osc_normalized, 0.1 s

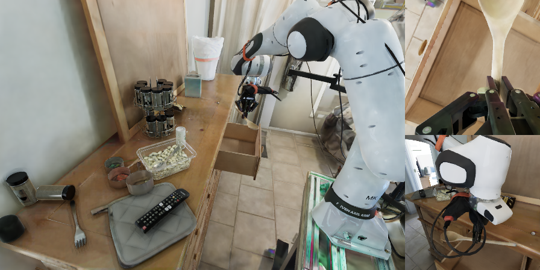R 467 -378 27, -5 17 -98, 77 63 8, 12. Camera 234 599 505, 38 -76 -53, -88 -47 5

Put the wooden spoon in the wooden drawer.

[-0.020, -0.020, -0.067, 0.000, -0.004, -0.004, 1.00]
